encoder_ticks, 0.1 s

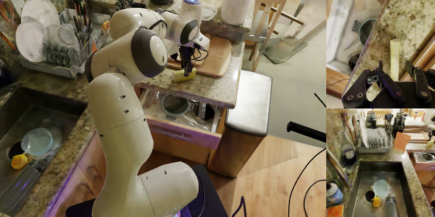R joints 5 45 -47 -91 36 118 45, 582 -358 222, -2 1 -100, 99 -14 -3, 57. Camera -162 22 1003, 57 -21 -80, -33 -94 1
2107,2564,1519,1015,2457,3394,2565,57

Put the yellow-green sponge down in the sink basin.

2095,2581,1534,1010,2476,3428,2541,58
